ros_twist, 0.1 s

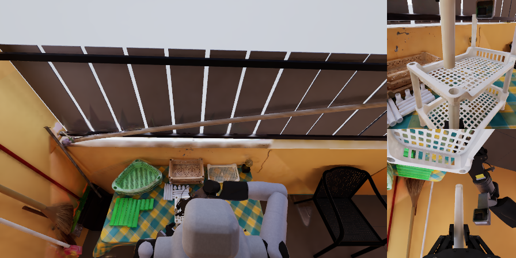R 203 142 318, -29 73 -62, -94 -35 2, 16. L 192 147 119, 77 -58 -26, -60 -80 0, 16. Camera -74 72 1280, 68 -2 -73, -1 -100 2

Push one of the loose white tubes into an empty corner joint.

right_twist: {linear: {x: 0.020, y: 0.003, z: -0.070}, angular: {x: 0.01, y: -0.04, z: -0.04}}
right_gripper: {position: 0.000}
left_twist: {linear: {x: 0.000, y: 0.000, z: 0.000}, angular: {x: 0.00, y: 0.00, z: 0.00}}
left_gripper: {position: 0.000}
